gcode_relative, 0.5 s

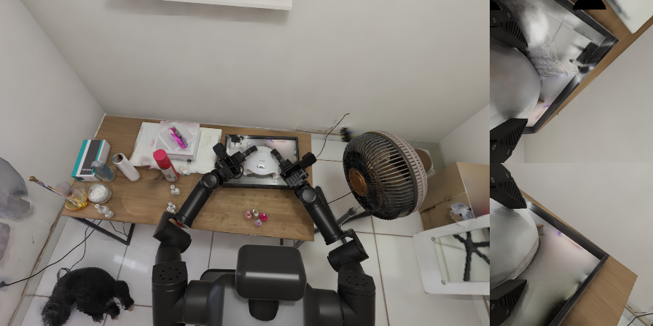R 654 -99 57, 74 28 -61, -38 -58 -72, 108. L 673 43 57, 65 -45 -61, 22 -66 72, 108. Camera 32 58 1183, 46 1 -89, 5 -100 2

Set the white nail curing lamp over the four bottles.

T1 G91 G1 X0.4 Y5.3 Z3.0 A-0.4 B0.0 C-0.7 S101.8
T2 G91 G1 X-0.6 Y-5.8 Z2.9 A0.3 B0.1 C0.0 S102.5
